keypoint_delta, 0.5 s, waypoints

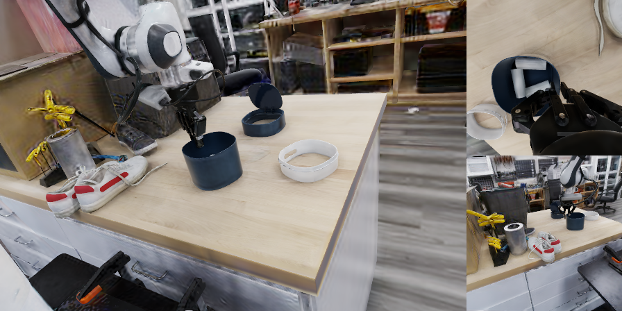R -174 345 767, 0 100 1, -58 -1 81, 20. Camera 431, -10 47 88, 98 21 0

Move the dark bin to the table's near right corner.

R500498500488499517510499485
